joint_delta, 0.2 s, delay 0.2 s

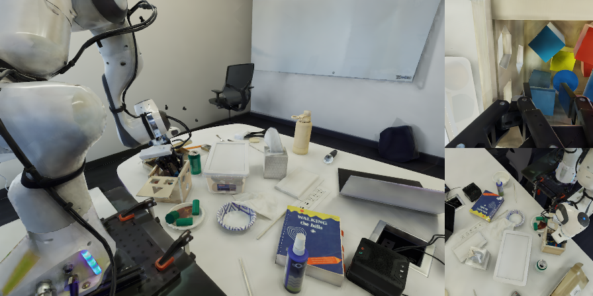R joints 51 40 -15 -129 -32 169 33, 431 287 99, 19 -17 -97, -57 78 -25, 36. Camera -3 -463 626, 63 64 -44, 71 -71 -3

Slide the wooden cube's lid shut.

R473350536424526410449500
